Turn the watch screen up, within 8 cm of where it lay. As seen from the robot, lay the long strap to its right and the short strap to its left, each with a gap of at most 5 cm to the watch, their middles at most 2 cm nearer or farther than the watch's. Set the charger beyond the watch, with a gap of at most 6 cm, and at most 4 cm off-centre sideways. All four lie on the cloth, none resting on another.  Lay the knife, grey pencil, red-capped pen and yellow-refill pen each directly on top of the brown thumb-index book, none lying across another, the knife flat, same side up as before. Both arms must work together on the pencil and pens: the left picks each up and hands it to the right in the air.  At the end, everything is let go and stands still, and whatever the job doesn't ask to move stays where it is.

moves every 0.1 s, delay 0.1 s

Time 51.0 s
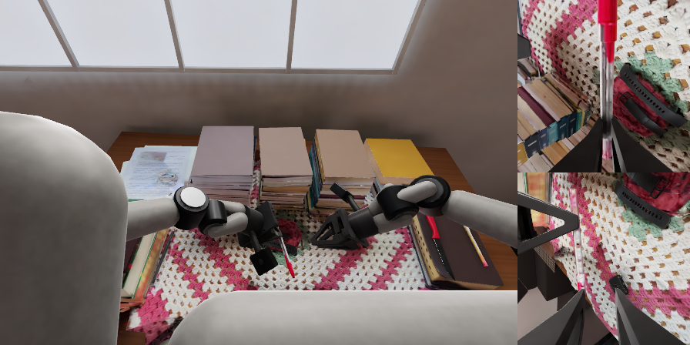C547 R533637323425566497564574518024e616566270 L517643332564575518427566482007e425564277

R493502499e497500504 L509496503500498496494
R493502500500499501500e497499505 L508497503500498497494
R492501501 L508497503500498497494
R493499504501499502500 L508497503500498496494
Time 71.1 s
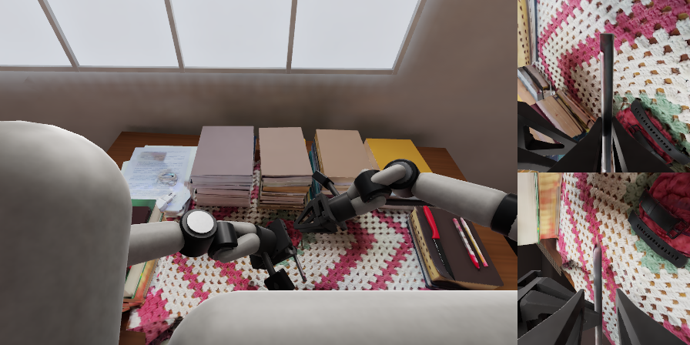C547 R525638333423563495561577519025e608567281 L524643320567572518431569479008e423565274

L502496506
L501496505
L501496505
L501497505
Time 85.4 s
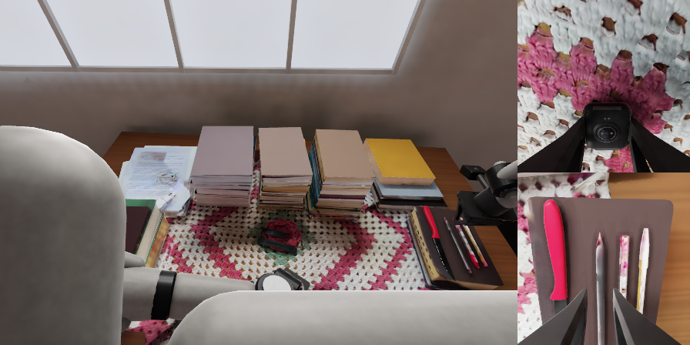C547 R630643342500598518599502490021e618540273 L517669298499600500443500418035e440581279

R465497493502495514507 L502465504500499493490
R467496493502495513507 L500471508499499489490
R474497494502496510505 L496481508499498490490
R472497494502495512505 L498486506499498489490
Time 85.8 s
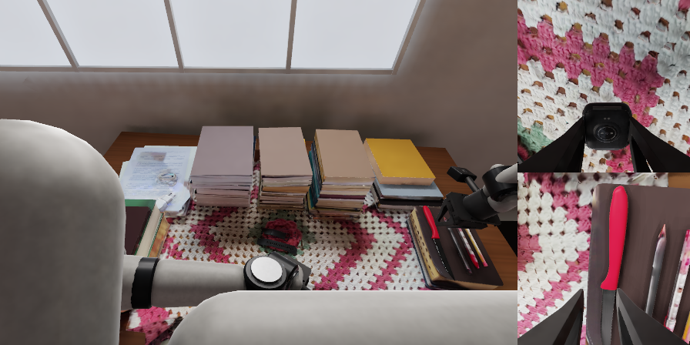C547 R614642340478595520597523498028e619538270 L518656301512599499444506417035e434576277

R469497493502495514505 L502488506499499485490
R474498493502495511500 L500491507500499488490
R474499493502495511505 L499493505499498488490
R470499491502494513505 L503491505498498485490
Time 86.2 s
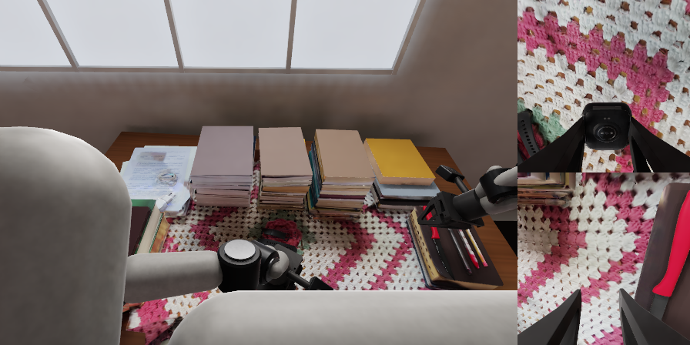C547 R603640339462590522592538505032e620537269 L518653303528596498447514416035e428573273

R476500492501495510500 L501491507499498487490
R475500492501495510505 L499494505499498488490
R470499492502494513500 L503492505499498485490e490489494
R474500492502495511500 L501493506499498488490e493490497
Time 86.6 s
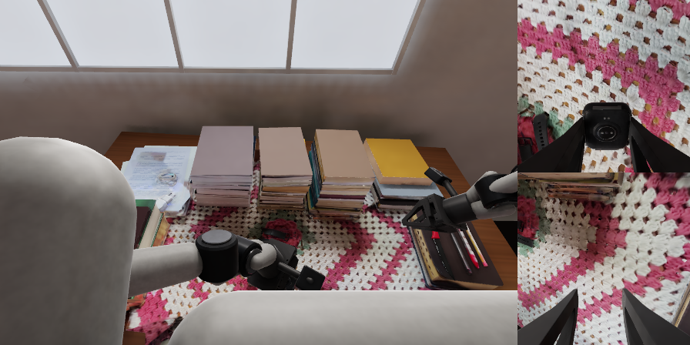C547 R589639337443579521582556514038e620538268 L520649306549587497453523415035e423570269

R475502491501495511505 L499494508499499488490
R471500492502494513500 L499493512500498486490
R475500493502495511500 L499496507500497489490
R472500493502495511500 L499498504499498489490
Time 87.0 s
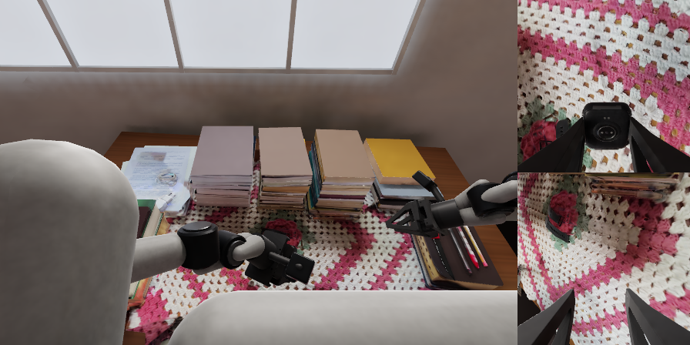C547 R579638335429568519571568521042e620540268 L521646309562578498459531414035e421569267

R467499492502494513500 L501495507498498485490
R471500492501494511500 L498497509499497488490
R470501492501494512508 L499497506499498488490
R468500493503494514508 L502494506499498485490
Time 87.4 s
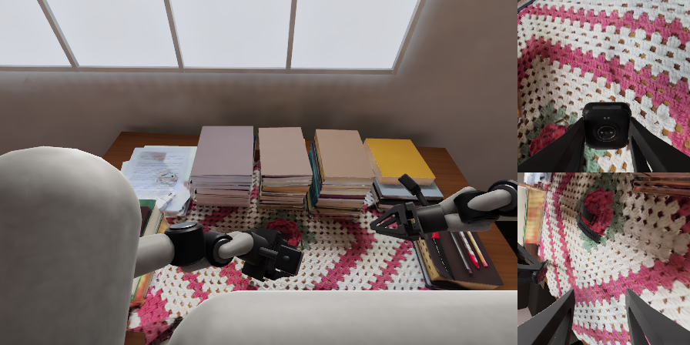C547 R569637333419556515558577526045e620543269 L521644312574567498466535413035e421570266

R473501494502495511505 L500496509499497488490
R473501493502495511505 L500496507499498488490
R468498494503494513500e498522501 L504492507499498485490
R472499495502494511500e498521501 L502494509499497488490
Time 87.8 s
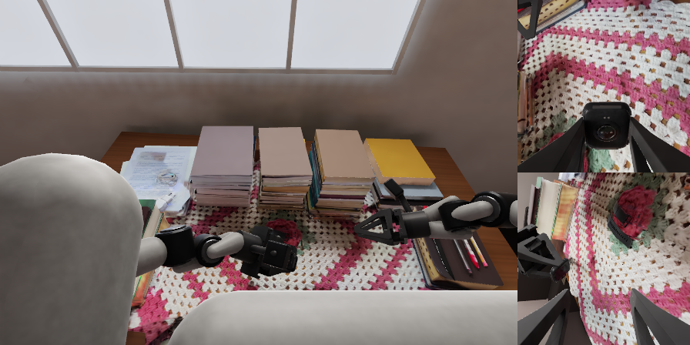C547 R555636331408538510539586533052e619550270 L521641315586551500475540412035e422573265

R470500492501494511505 L502495507498498487490
R467499492502494513500 L503492508499498485490
R470499495503495512500 L502494509499497488490
R471499496503495511505 L503493507499497487490
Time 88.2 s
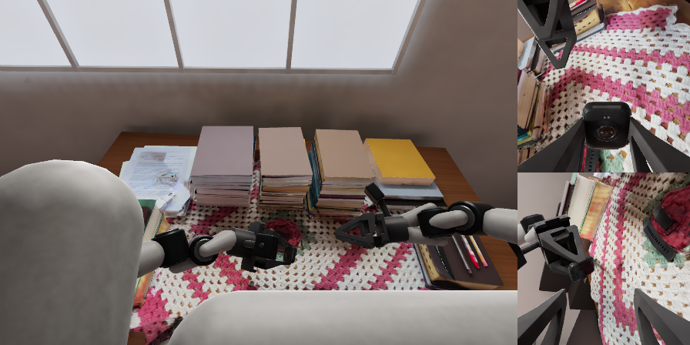C547 R543635327403522504522590537056e617557271 L521639318592538500483542411035e424577264

R473499497502496511500 L503492509499498486490
R472499497502496511500 L501494509499498487490
R483501498502497506500 L502496504499499492490
R488501499502498504500 L503496503499499493490
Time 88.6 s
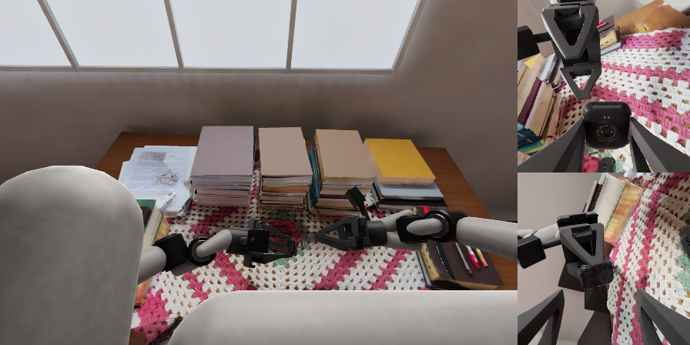C547 R533634325400509499507591540059e614564273 L522637321597523502492543410035e427582264

R489500500502498505500 L502496505499499492490
R487500499502498505500 L501496506499498492490
R488501498501498504500 L501497504500499493490
R492501499501499503500 L501496503500499494490
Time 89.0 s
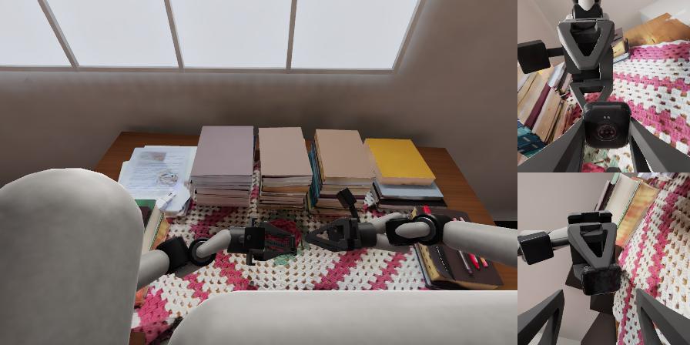C547 R528633325400502496500591541059e612567274 L522635322599514503497543410035e429585264

R494501501501499502500 L501497503499499495490
R497502501 L501498502500500497490
R500502501 L501498504500499495490
R502502501 L500495506499499492490
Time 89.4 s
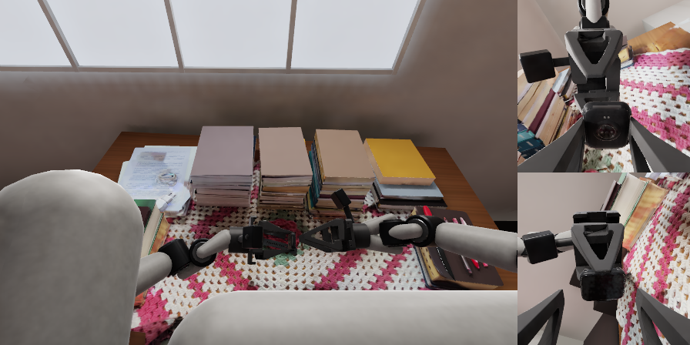C547 R526633325400500495498591542059e611569274 L522634324600509504500543410035e431588265

R502502501 L501494506499498490490
R503502501 L502497503500499494490
R503502501 L502499501
R502502500
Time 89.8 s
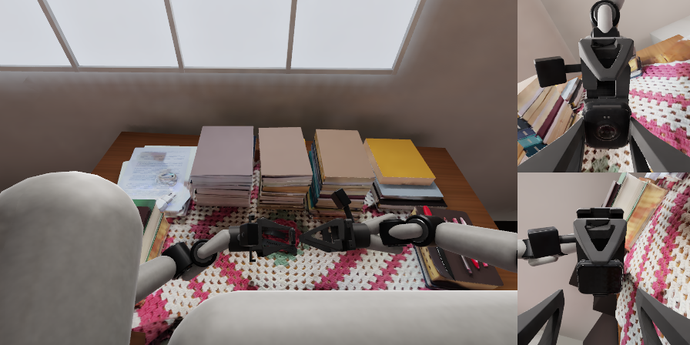C547 R526634325400500495498591542059e611569274 L523633325600501504504543410035e434590265

hold
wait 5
R494499500
R489498500
R486497499
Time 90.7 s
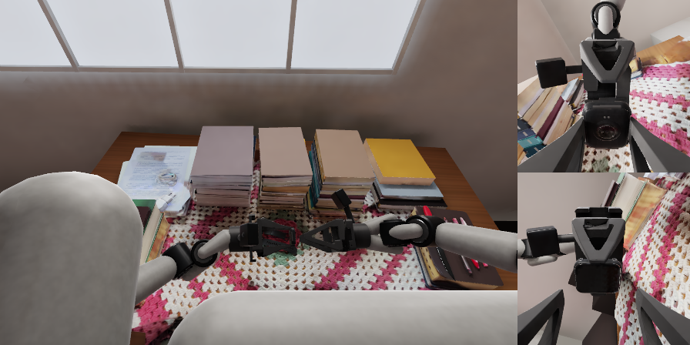C547 R526634325400501496499591542059e611570274 L523633325600500505504543410035e434590265

R486497498
R489497498
R490498498
R489499497
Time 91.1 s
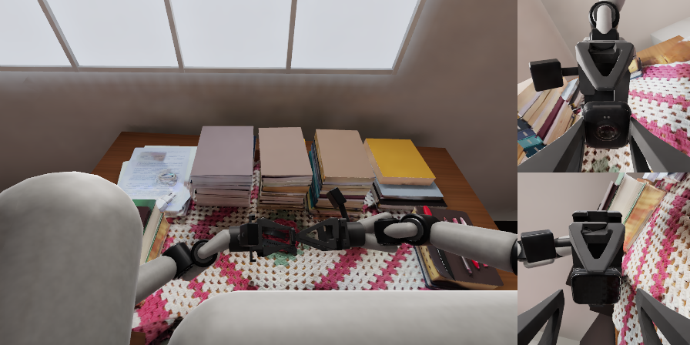C547 R523634326400502496500590543059e610570275 L523633325600500505504543410035e434590265

R487498497
R487498497
R491498497
R494498496499500502460
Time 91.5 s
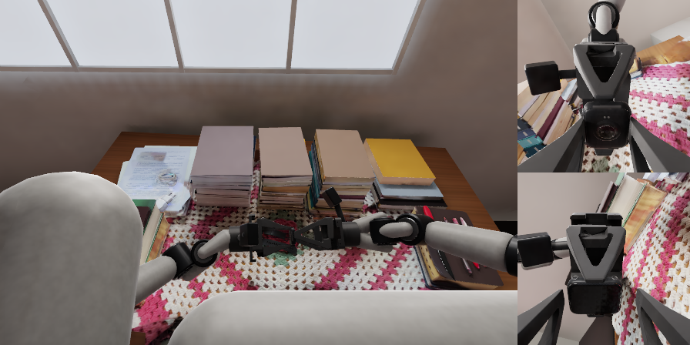C547 R521634326400502496500590544059e610571275 L523633325600500505504543410035e434590265

R495499496499500501460
R496500497499500501460
R497500498499500500460
R497500498499500500460
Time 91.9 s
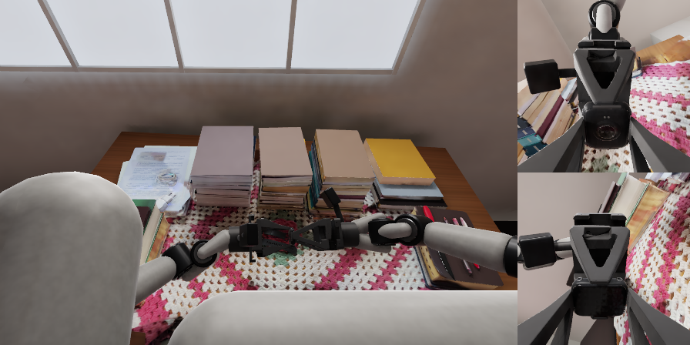C547 R520633325400501496499590543043e610571275 L522633325600500505504542409035e434590265

R497500498499500500460
R497499498
R497499498
R498498499
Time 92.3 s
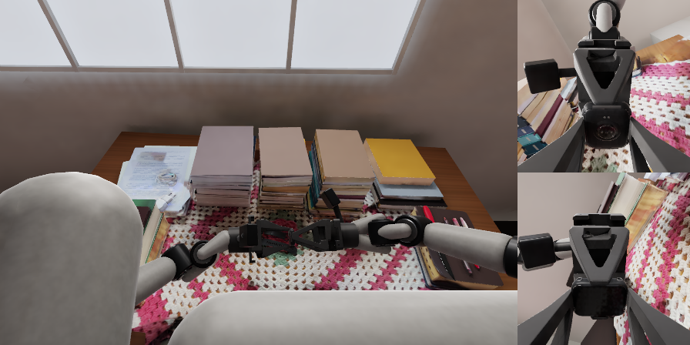C547 R520634325400501496499590543043e610572275 L522634325600500505504542409035e434590265

R498498499
R498498499
R498498499
R498499499
R499499499
R498498499
R499499499
R499498499
R499499499
R499498499
R499499499 L501499500500500500518
R499499499 L501499500500500500518
R499499499 L501499499500500500517
R503501503
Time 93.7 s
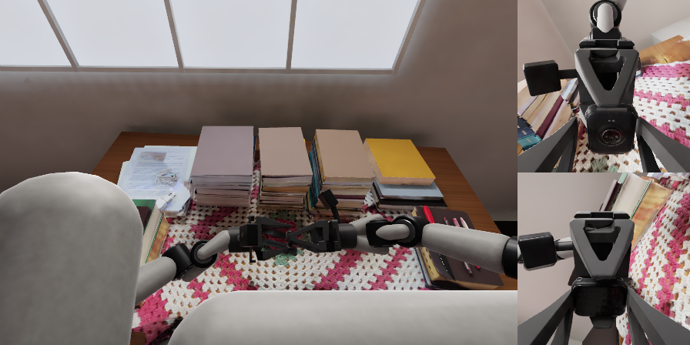C547 R518633324400500495498591542043e610572275 L523633325600500505504542410051e434590265

R505502503
R504502502
R503501502
R512502501502499498490 L484501500
R522503500503498496490 L469501500499500501500
R519503501502498496490 L474501499
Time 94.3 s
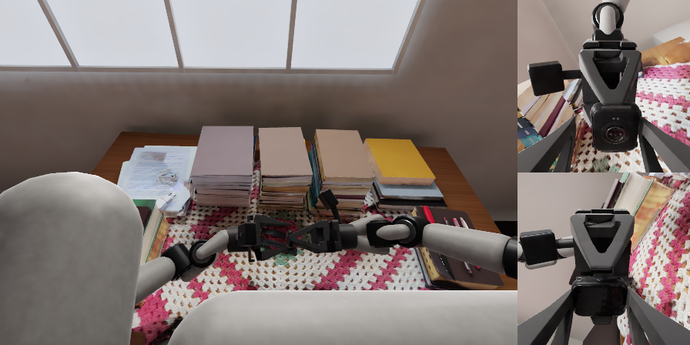C547 R521634323400501494498590543043e610571275 L519632324600499505505542409051e432588264

R511506499505496492490 L474504503498498510500
R503507496509493488490 L473503503497497515500
R501509495511491485490 L468503505497497519500
R499508493510490485490 L470505504496497520500
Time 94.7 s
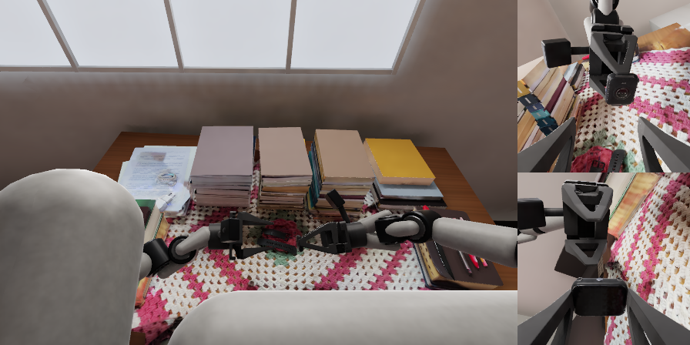C547 R525637322402517487508585552043e611567276 L508634327598516509502539408051e424579264

R498508494510491485490 L476504502495497519500
R497508494510491485490 L477503503496497519500
R498509494510490485490 L477503504496497520496
R498509494510490485490 L478502504496496520500
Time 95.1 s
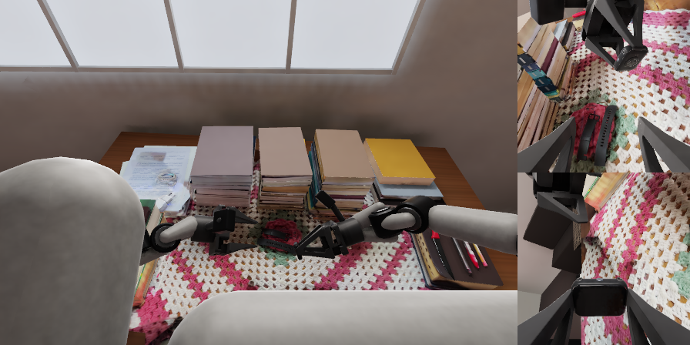C547 R525642320410539479517575564043e611563278 L499635328590542511497531405051e417565264

R495506495510491486490 L479502504496496519500
R493505494510490486490 L480502504496497519500
R495507495510490485490 L480502503496497519500
R495507495511490485490 L481501502496498519500
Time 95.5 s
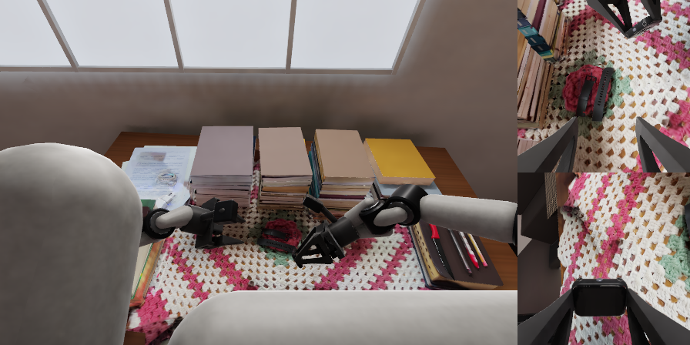C547 R524646317426562475524560576043e610560281 L491636330573567513496524403048e414553264

R494506496511490486490 L480502502496497519500
R494506495510490486490 L481502503495497519500
R494506496510490486490e492502509 L482501502495497518500
R494506496511490486490e491504509 L482501503495498518500
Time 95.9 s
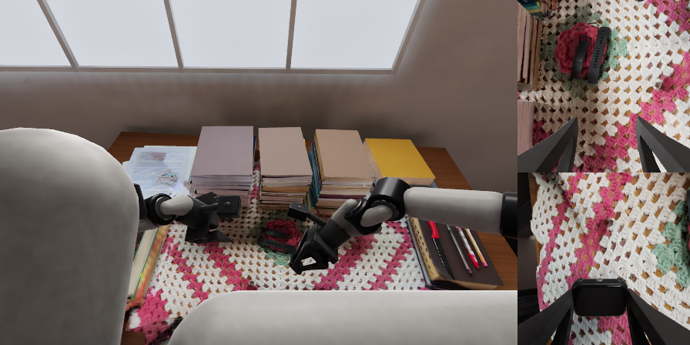C547 R524649315441577475524546585043e607559284 L484637331555583512496517401048e414547265

R493507495511490486490 L483501503495498518495
R494508493510490486490 L483501504496497518495
R493507496510490486490 L486500503496497518500
R493506498511490486490 L485501503495497518500
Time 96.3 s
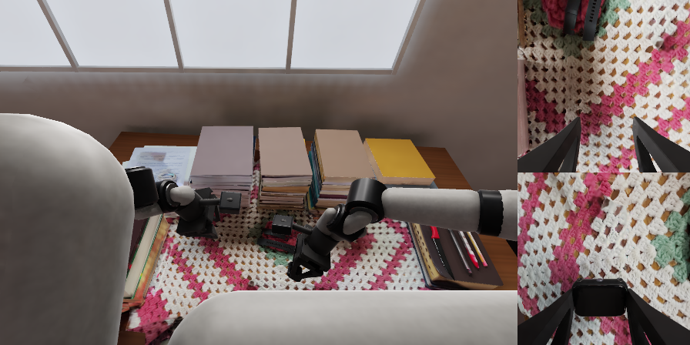C547 R523653313462590480521530593043e602561288 L475639333530595508498509400043e415545268

R492507496511490487490 L485500504495498517500
R492508495510490487490 L484500504495498517500
R492509495510490486490 L485501504496497516500
R492510496511490486490 L485501505497497514500
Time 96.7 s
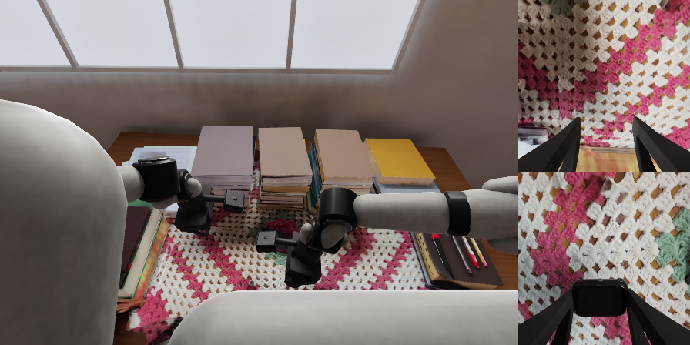C547 R521656310482598489512514598043e594564293 L469639334507600502500502400043e418546272

R493514497510490487490 L492501503498499507500
R494517496509491487490 L497500501
R495523497506494492490 L498501499
R494527498502497498490 L498501499
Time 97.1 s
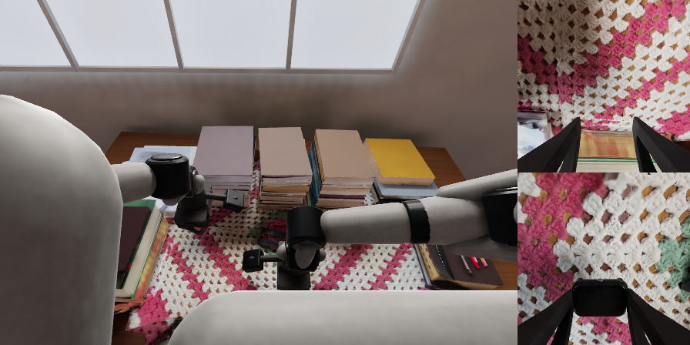C547 R519662309500600499503501600043e586569296 L467638335501600501501501400043e419546275

R498522501 L498501499
R500514499 L498501499
R496508498
R496507498
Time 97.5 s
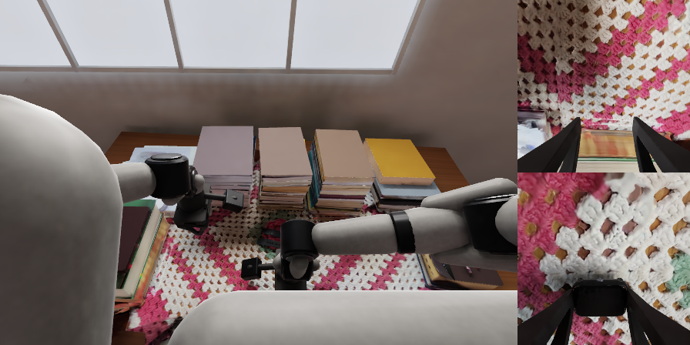C547 R520669310500600500503500600043e583573296 L466639335501600501501501400043e419546275

R499505499500499500516
R499502499500499500516
R498501499501499501515
R498501499
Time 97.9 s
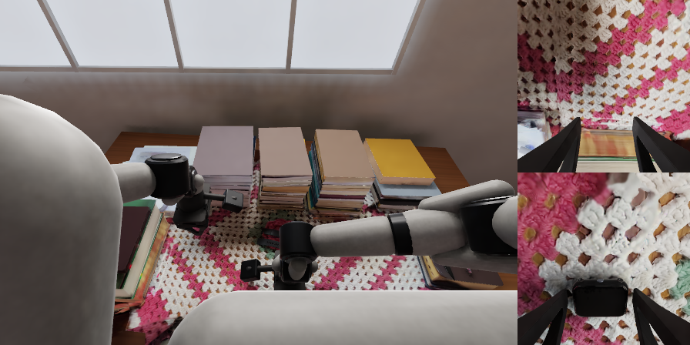C547 R520670310500600500503500600057e582573296 L466639334500600500501500400043e419546275

R498501499
hold
hold
R500487500
R500477500
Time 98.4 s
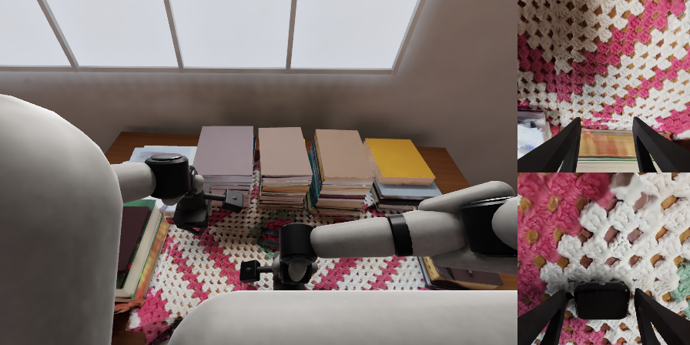C547 R519669309499600501502499600057e582573296 L466639334500600500501500400043e419546275

R500478500
R502481503e502486506
R503483503e502486506
R502482505
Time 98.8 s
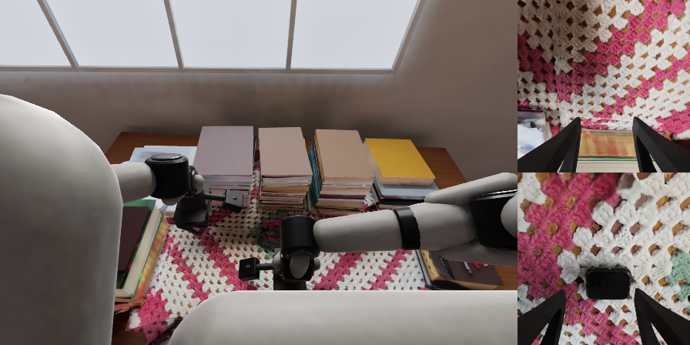C547 R519661309499600501502499600057e584570297 L466639334500600500501500400043e419546275

R502487501
R503489501
R502490501
R501490502
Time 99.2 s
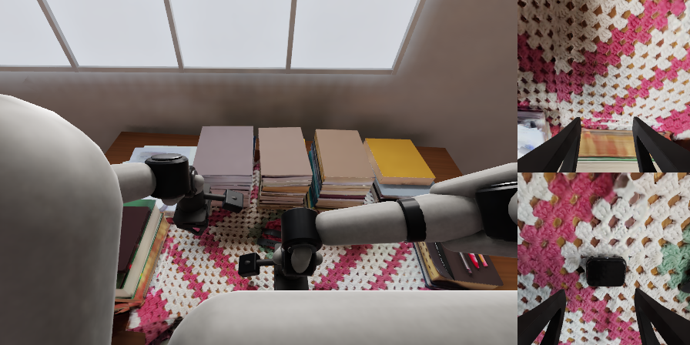C547 R519657308499600500501500600057e585567298 L466639334500600500501500400043e419546275

R501490503
R500489503e499488505
R501492503e498488506
R501495504
